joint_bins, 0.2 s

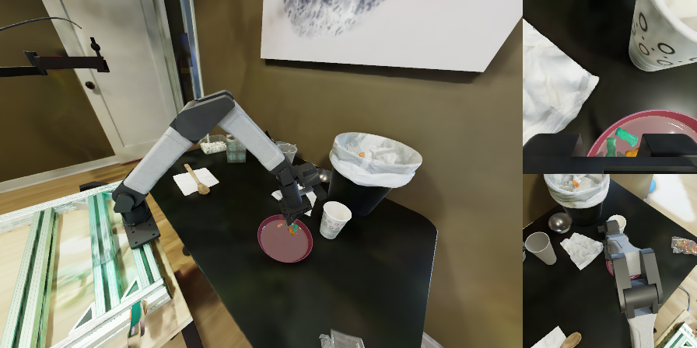R joints -31 135 89 -22 -1 -2, 407 -246 21, 34 -19 -92, -48 -88 1, 17. Camera 34 -481 514, 57 60 -56, 76 -65 6

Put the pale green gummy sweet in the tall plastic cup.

128 128 128 128 128 128 58
